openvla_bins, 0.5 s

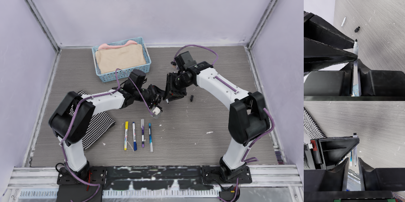R 70 -16 941, -47 25 84, 88 14 45, 25. L 55 -32 978, 87 14 47, -42 73 55, 8. Camera 949, -2 -49 -87

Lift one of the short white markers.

150 100 110 127 145 129 76 129 130 129 122 126 128 0
